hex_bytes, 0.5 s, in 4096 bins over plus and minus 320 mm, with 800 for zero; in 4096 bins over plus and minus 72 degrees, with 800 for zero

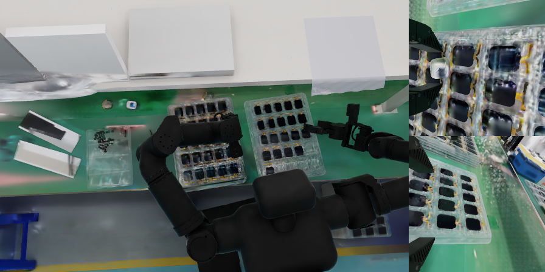R 451 1427 460, -66 62 41, 75 59 31, 108. L 69 1420 450, -10 91 39, -97 0 -26, 58. Camera 1492, 0 96 27, 100 0 0

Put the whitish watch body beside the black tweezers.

8008008008008008000008037FD7FF800800800BF7
